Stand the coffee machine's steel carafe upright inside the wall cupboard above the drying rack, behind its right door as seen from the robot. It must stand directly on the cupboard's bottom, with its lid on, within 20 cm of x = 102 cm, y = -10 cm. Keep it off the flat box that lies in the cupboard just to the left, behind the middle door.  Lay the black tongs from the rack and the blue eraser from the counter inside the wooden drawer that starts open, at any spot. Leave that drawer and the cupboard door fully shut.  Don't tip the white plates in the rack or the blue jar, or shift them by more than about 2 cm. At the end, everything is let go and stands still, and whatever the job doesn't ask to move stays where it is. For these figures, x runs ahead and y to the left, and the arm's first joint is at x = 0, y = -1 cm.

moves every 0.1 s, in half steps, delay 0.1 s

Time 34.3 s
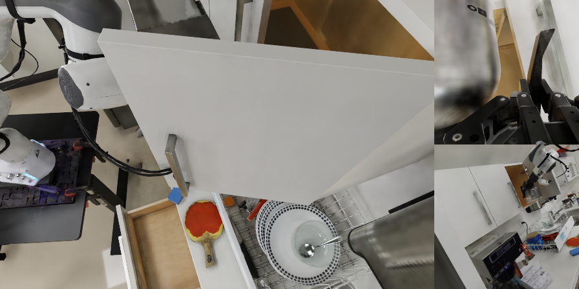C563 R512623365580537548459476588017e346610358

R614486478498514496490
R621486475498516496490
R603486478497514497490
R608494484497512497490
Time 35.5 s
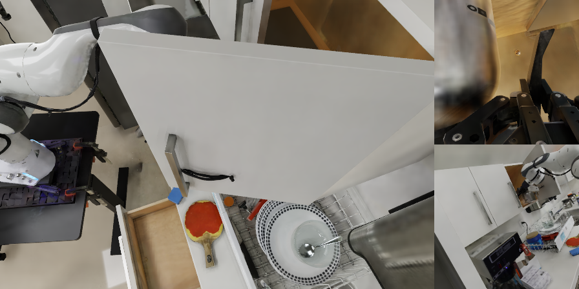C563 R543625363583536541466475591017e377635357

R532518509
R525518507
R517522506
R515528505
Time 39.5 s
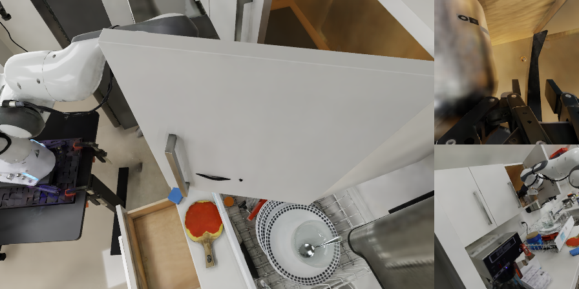C563 R547631364584537540467478592034e381641358

R478488487
R471484488
R464480486
R460480486
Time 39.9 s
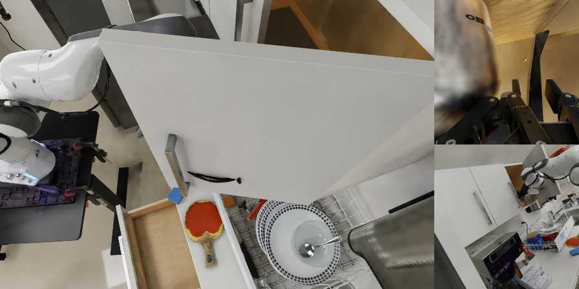C563 R545630362584537540466478592034e379637357

R443480476502504499500
R430480466499506498500
R420498452491514499500
R416516441484522498500
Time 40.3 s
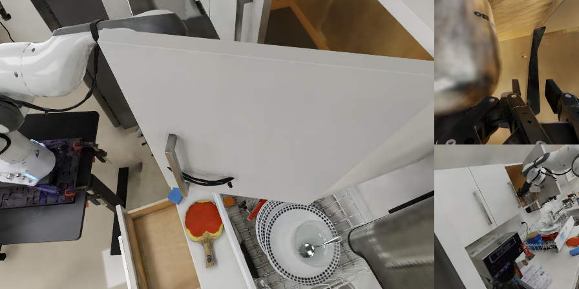C563 R539627358585537538467480592034e372629356

R417532443482526499500
R415544439480528497500
R414548436478530498500
R416546437478530498500
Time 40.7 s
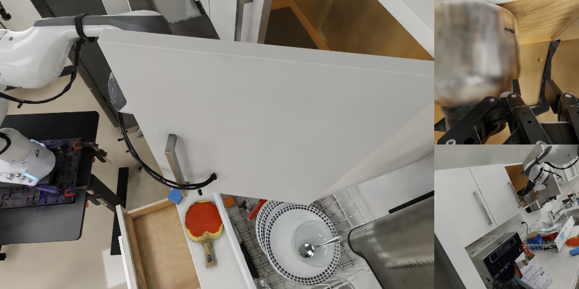C563 R531631349589539524478491597034e363620358

R441550433481532497500
R465554430486534497500
R497550439490530497500
R520542449494526496500
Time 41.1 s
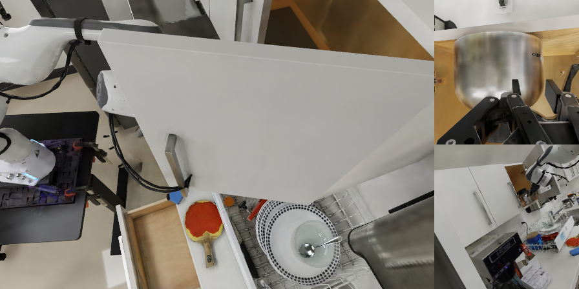C563 R526640341592539508491499600034e358616359

R533520465498520496500
R542506476500514496500
R545492484500510494500
R546482486500508494500
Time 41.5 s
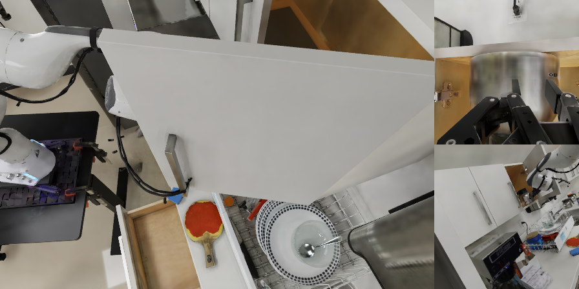C563 R529645338591540503496500600034e361619360

R552482485500508494500
R558482487501508493500
R568486492502506495500
R575488493502504495500
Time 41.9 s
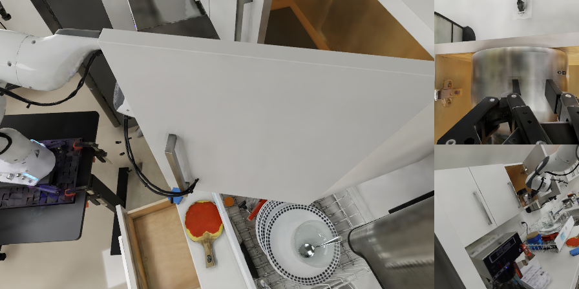C563 R534644337592540502498500600034e366622360

R562486494500504496500
R563486496500504496500
R560486499
R559484502
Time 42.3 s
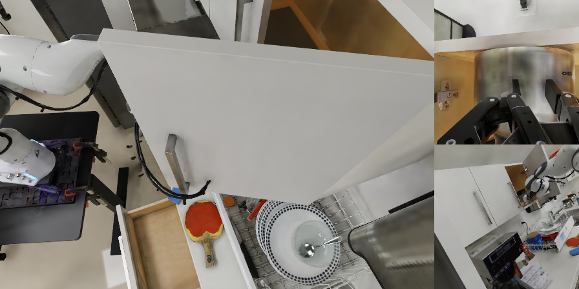C563 R540644336592540501499500600034e371628361

R551484503
R546486503500502496500
R542486502
R540486503
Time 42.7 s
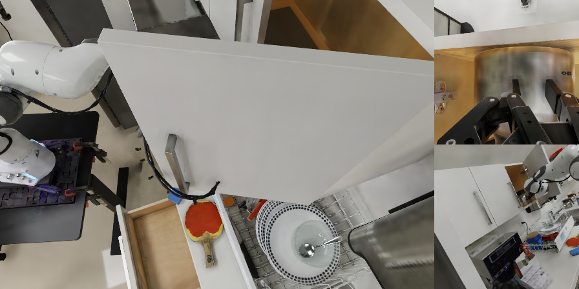C563 R545644336592540501499500600034e376633361

R538486502500502496500
R538486502500504496500
R534486504500504496500
R528488504500504496500
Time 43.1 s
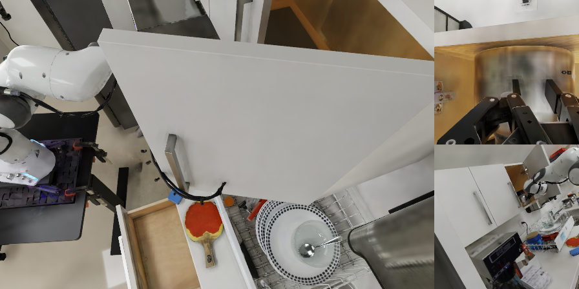C563 R548644336592540501499500600034e379636360

R523488504
R517488506
R515488505
R513488506
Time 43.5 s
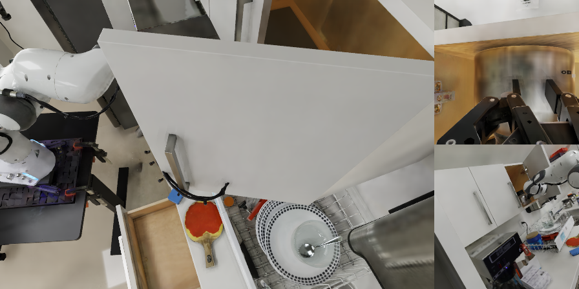C563 R549644336592539501499500600034e380639360

R513488506
R510488504
R508492503
R505494502
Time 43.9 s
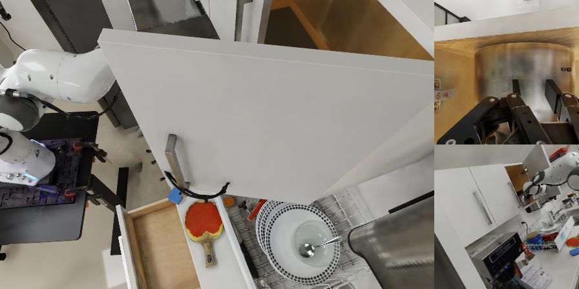C563 R550643336592538500500500600034e381640361

hold
hold
hold
hold
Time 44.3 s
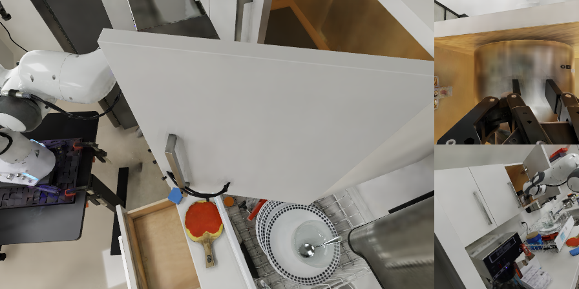C563 R551642336593538500500500600034e382641361

R497502499
R497502499
R497502499
R497502499
R497502499
R497502499
R469492498500500500516
R441480498500500500516
R428474499500500500514
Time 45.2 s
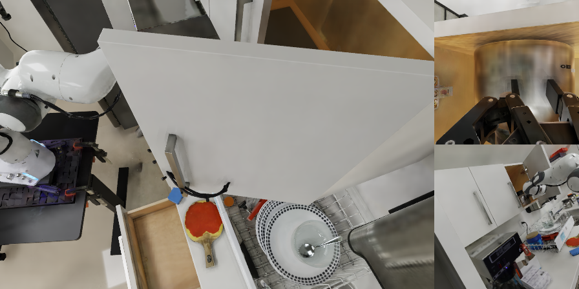C563 R550642335593538499501500600045e380639361

R408466507500498500505
R394464515
R384466517
R397478518
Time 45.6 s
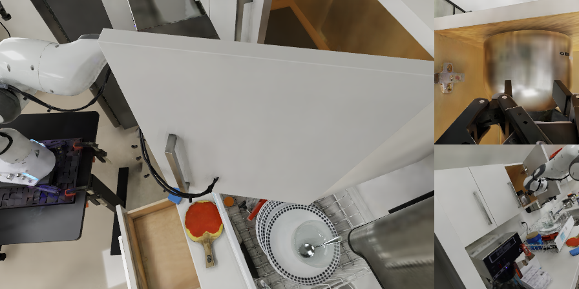C563 R541635334593537499501500600050e372629361

R391486518
R386492516500496500500
R379494515
R394496515498494501500
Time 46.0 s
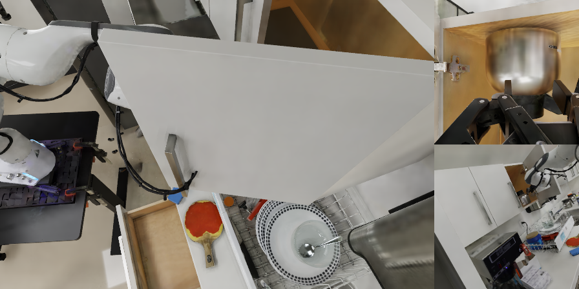C563 R529632334593537500500499600050e361618362

R389502515498492501500
R384508512497492499500
R377514511497492499500
R393512509497494497500
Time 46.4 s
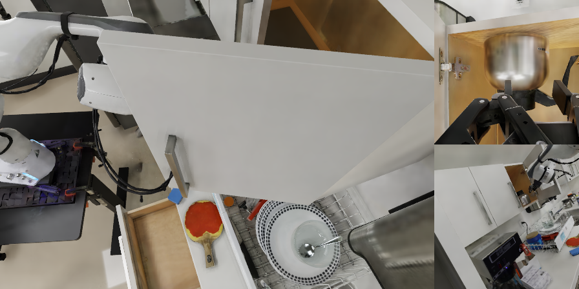C563 R517632335593537504497498600050e349611361

R391514508495492498500
R387518509495492498500
R381522509495490498500
R396520510495490498500
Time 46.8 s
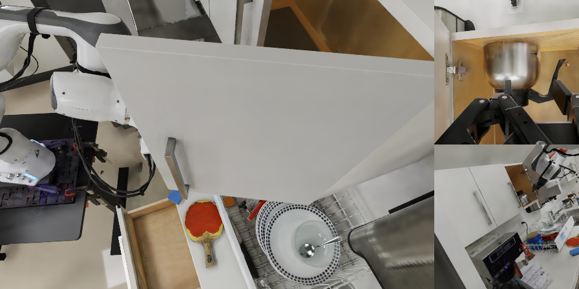C563 R505633335593536507493498600050e338607361

R392518511496488500500
R388520511497488499500
R381522509497486499500
R395518508497488497500
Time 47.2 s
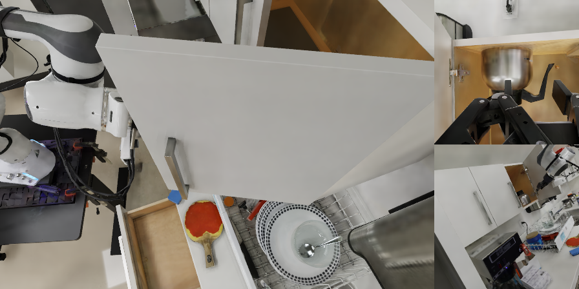C563 R493635335593536511489498599050e327604360

R395516497497484497500
R392514488497482497500
R388516479497478497500
R404512483497482497500
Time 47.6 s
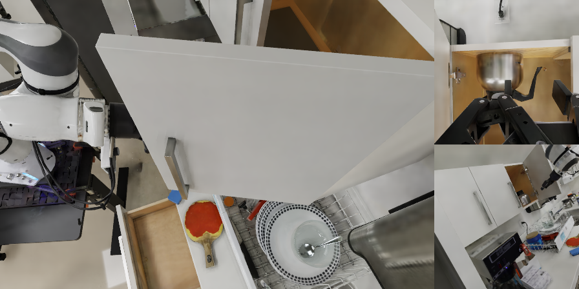C563 R480637332592535518481498598050e316603359

R408508475497480497500
R411508467497476497500
R408508455495474498500
R423508460495478498500
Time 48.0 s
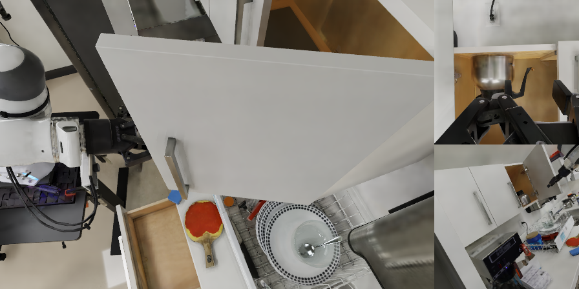C563 R469638326589535529470498595050e308603358

R434506453495476498500
R445506449495472498500
R450504434495468498500
R468500442494476496500
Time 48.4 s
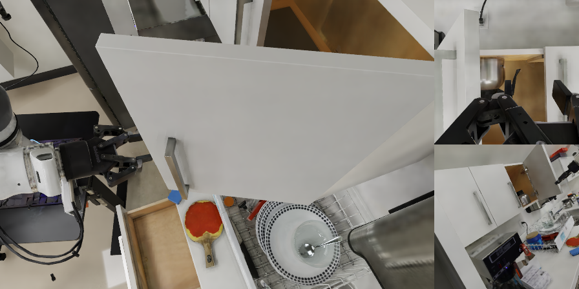C563 R459638318584534541457497590050e306603356

R501500433494476496500
R527504429493474499500
R544508417491470499500
R547510425491476499500
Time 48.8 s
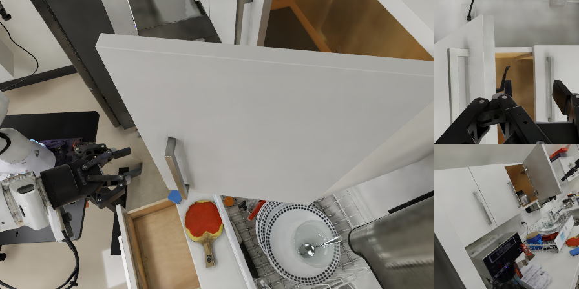C563 R456637309579533552446497584050e314604352

R559510422491476499500
R567506421492474497500
R572502412494472496500
R566506424494478496500
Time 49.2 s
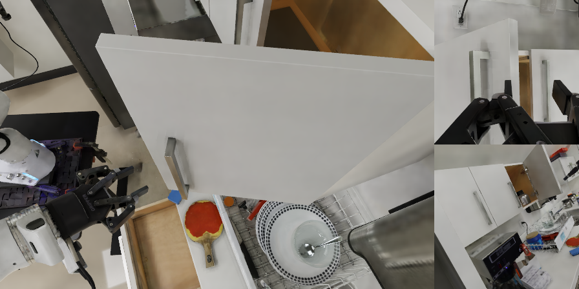C563 R460638299571533562435496576050e332608346

R578510427492476497500
R587510432492474497500
R587504439494472496500
R588508473495480498500
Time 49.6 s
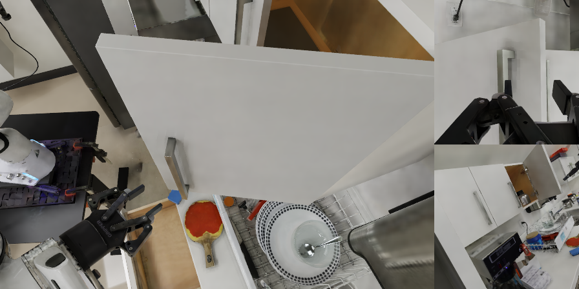C563 R469638290564533569427498568050e350617337

R587510508495486498500
R580502537497494497500
R569486552
R549480547498508494500
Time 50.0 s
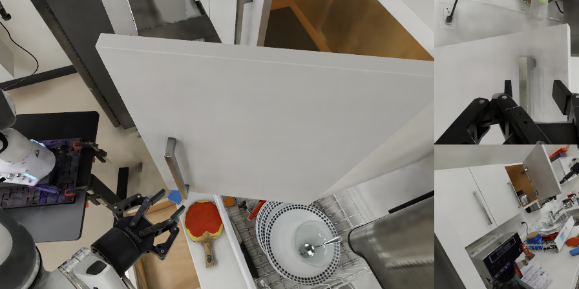C563 R479642294558535573422497563050e359625332

R535480538498514494500
R523482551500520494500
R512484566502524495500
R509486587502526495500
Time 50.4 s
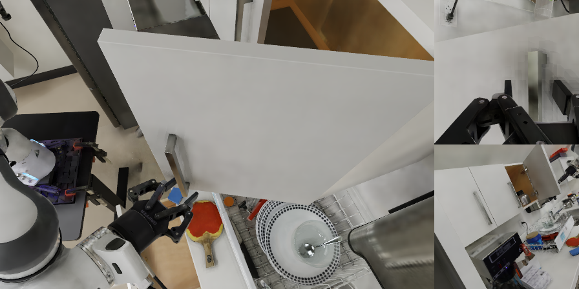C563 R485641300562537569426499567050e358622338

R508488600502526495500
R501492588504522494500
R501496588505522496500
R506500588505524496500
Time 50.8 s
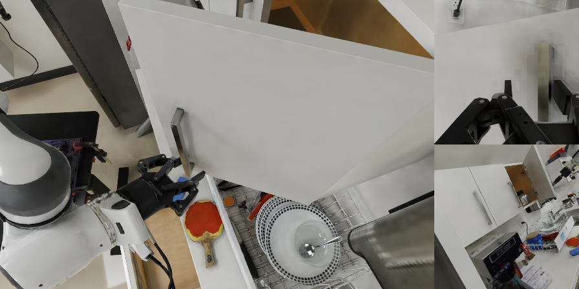C563 R488639312569536562433500574050e350614347

R504500574503520497500
R510500582503520497500
R517500584503522497500
R513500570501520497500
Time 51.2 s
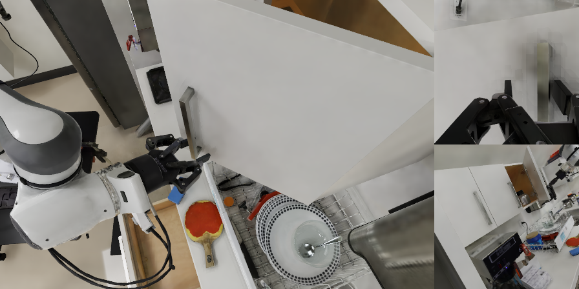C563 R492640323575535556441500580050e343609352

R519500574502520499500
R524498576502522499500
R521498563502520499500
R527498567499520498500
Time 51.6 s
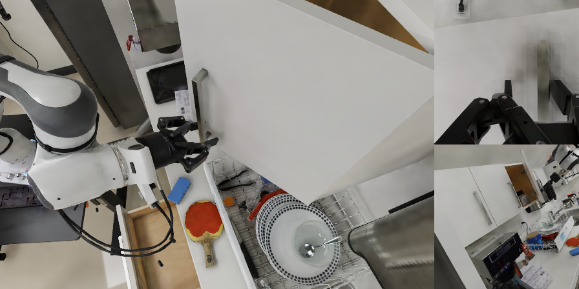C563 R497640333580535549448500585050e340608355

R534498568501522497500
R529498555501520497500
R537498560501522497500
R547500558501524497500
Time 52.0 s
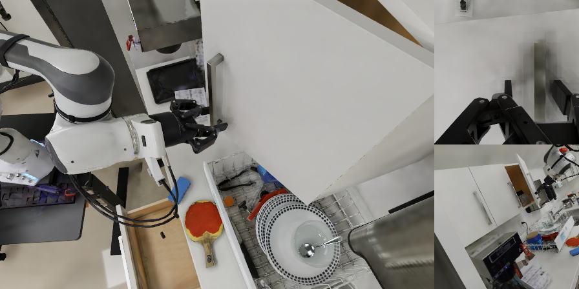C563 R503639342583536542455500589050e341608358

R543500547501522497500
R554504549501522497500
R566502545501524497500
R564500535501522497500
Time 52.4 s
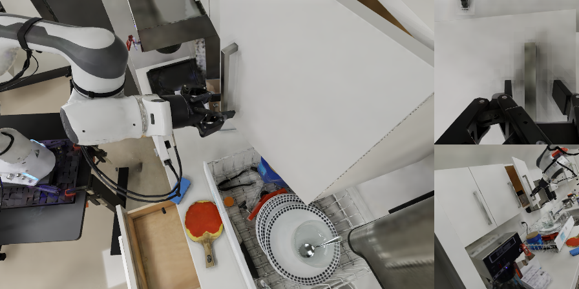C563 R509640350587535535463500593050e343608362

R567500533501520497500
R565500528501518497500
R560498521499518498500
R554498517498516496500
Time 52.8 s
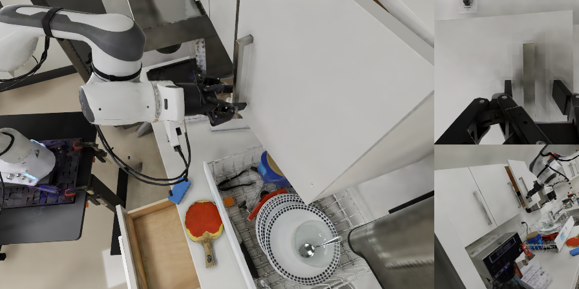C563 R516640356589535529469499595050e349611365

R548498513497514497500
R539498510497512497500
R533498506497512499500
R530496505499510498500
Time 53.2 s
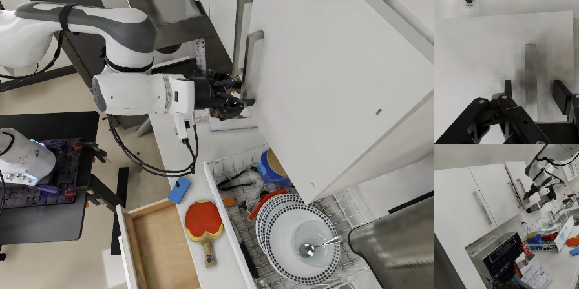C563 R521640358590535526473499596050e353613367

R525496503498510496500
R525498503497510497500
R523498504497510497500
R523498504497512497500
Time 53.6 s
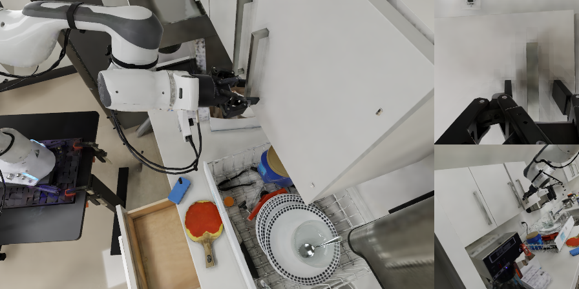C563 R524640359590535524475499597050e355614368

R523498504498512496500
R518500501498510496500
R514500498497508499500
R510498498497506499500
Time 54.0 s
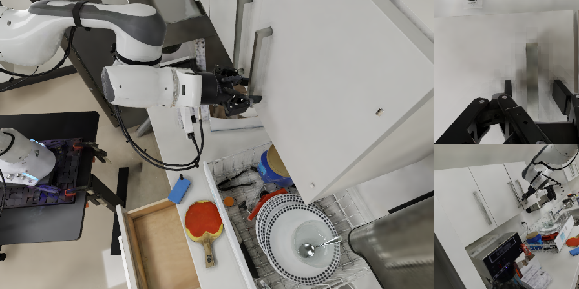C563 R525640360591535522477499597050e356615369

R509498496497506499500
R507498497498506496500
R507498497498506496500
R506500498
